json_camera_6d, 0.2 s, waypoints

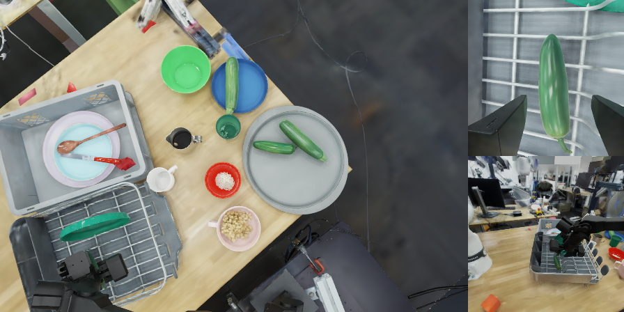R -390 315 896, -35 0 94, 87 -36 32, 47. Camera 1054, 0 -12 -99
{"arm": {"position": [-0.390, 0.315, 0.896], "rotation": [-0.341, -0.932, -0.126, 0.874, -0.363, 0.324], "gripper": 0.047}}

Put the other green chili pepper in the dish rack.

{"arm": {"position": [-0.366, 0.299, 0.854], "rotation": [-0.286, -0.951, -0.116, 0.894, -0.308, 0.326], "gripper": 0.057}}
